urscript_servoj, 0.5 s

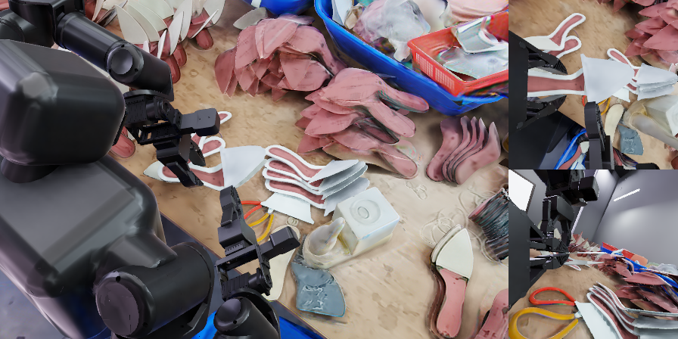R joints 37 -16 -4 -131 -69 39 22, 303 -63 114, 63 78 -7, 30 -32 -90, 2. L joints -80 43 -91 -129 130 51 62, 298 28 106, 21 -27 -94, -79 -61 0, 48. Camera -70 -452 1038, 41 35 -84, 64 -77 0
servoj([0.6467, -0.2859, -0.0677, -2.2902, -1.2040, 0.6885, 0.3866]) # right
rq_move(251) # right
servoj([-1.4004, 0.7546, -1.5903, -2.2483, 2.2759, 0.8944, 1.0780]) # left
rq_move(125) # left

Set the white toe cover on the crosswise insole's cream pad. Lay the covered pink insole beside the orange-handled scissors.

servoj([0.6345, -0.3206, -0.0437, -2.2375, -1.2021, 0.6377, 0.4173]) # right
rq_move(255) # right
servoj([-1.3998, 0.7531, -1.5906, -2.2475, 2.2759, 0.8934, 1.0780]) # left
rq_move(173) # left
